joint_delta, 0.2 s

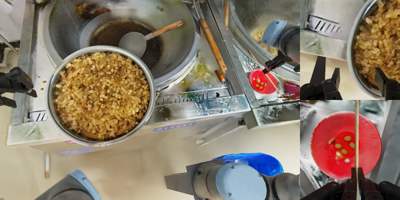R joints -119 -104 -108 -58 90 139, 401 -676 109, 0 0 -100, -18 98 0, 5. L joints -63 -61 -117 -94 77 12, 331 252 289, 6 -23 -97, 25 -94 24, 54. Camera 79 5 755, 38 -17 -91, -20 -97 10

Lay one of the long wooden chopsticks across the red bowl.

R498497502498500502496 L500500500500500500501
